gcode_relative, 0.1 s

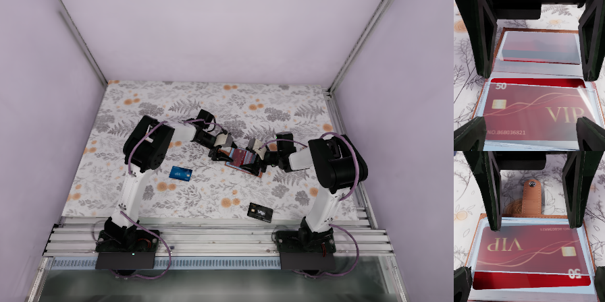R 328 -110 24, 28 82 -51, 95 -32 1, 88. L 349 -55 21, -24 -87 -43, -96 27 -1, 66. Camera -110 4 850, 49 -4 -87, 0 -100 4

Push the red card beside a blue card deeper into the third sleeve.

T1 G91 G1 X-0.4 Y-0.2 Z-0.1 A0.0 B0.0 C0.0 S87.5
T2 G91 G1 X-0.3 Y-0.2 Z0.0 A0.2 B0.0 C-0.1 S65.2
